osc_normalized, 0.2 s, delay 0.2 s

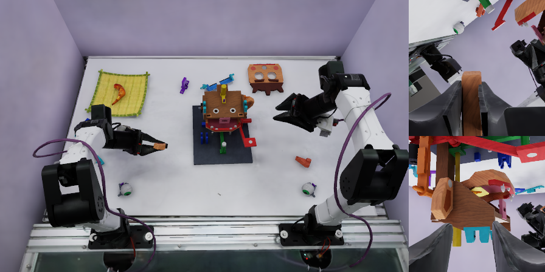R 336 -204 203, 17 47 -86, -95 32 -1, 35. L 259 184 142, 22 -79 -57, 80 -19 57, 16. Camera -164 54 954, 49 -2 -87, -2 -100 1

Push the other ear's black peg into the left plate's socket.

[0.000, 0.000, 0.000, 0.000, 0.000, 0.000, 0.14, 0.013, -0.133, -0.062, -0.054, 0.281, 0.035, 1.00]
